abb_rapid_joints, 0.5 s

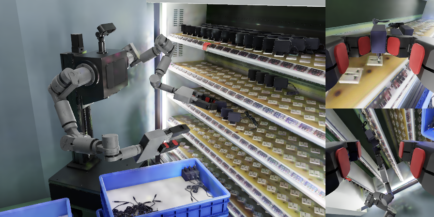R joints 130 -66 86 57 102 -76 -140, 582 -228 393, 42 90 -12, -50 12 -86, 106. L joints -31 98 -144 117 -37 -90 41, 698 230 425, 97 -4 -22, -6 -100 -5, 7. Camera 986 -1615 1076, -32 88 -34, 94 34 0
T_ROB_R: MoveAbsJ [130.4,-66.4,86.1,56.7,101.8,-75.8,-140.0], vmax, fine, tool0;
T_ROB_R: g_MoveTo 105.9;
T_ROB_L: MoveAbsJ [-31.4,97.6,-144.0,116.9,-36.8,-90.0,41.4], vmax, fine, tool0;
T_ROB_L: g_MoveTo 6.6;

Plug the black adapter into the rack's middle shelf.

T_ROB_R: g_MoveTo 106.0;
T_ROB_L: MoveAbsJ [-30.2,97.6,-143.8,116.5,-35.7,-90.5,41.4], vmax, fine, tool0;
T_ROB_L: g_MoveTo 0.0;
